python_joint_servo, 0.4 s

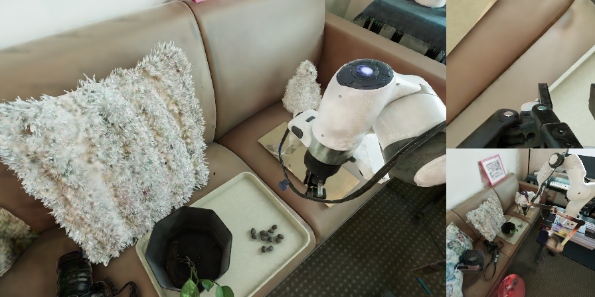R joints -42 60 30 -117 -79 150 7, 494 -31 146, -2 -6 -100, -69 72 -3, 35. Camera 381 338 697, 49 -39 -78, -60 -80 2
arm.servo_j([-0.725, 1.044, 0.526, -2.039, -1.378, 2.624, 0.124])
arm.gripper.move(0.035)

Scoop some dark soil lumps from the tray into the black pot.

arm.servo_j([-0.611, 1.086, 0.592, -2.073, -1.459, 2.623, -0.143])
